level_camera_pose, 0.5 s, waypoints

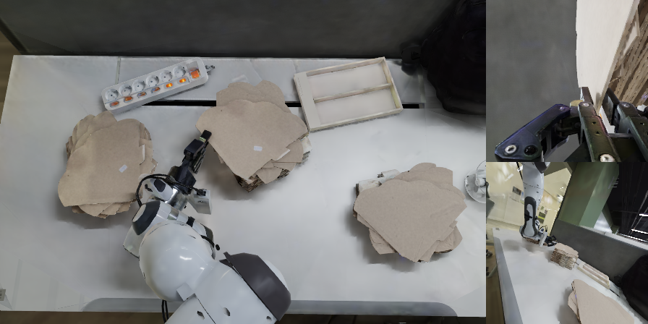R -96 1071 407, 45 9 89, -4 100 -8, 19. Camera 1193, 0 95 30, 100 0 0
R476768352545509589496600492019

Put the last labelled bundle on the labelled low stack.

R476767352544509589496600492000
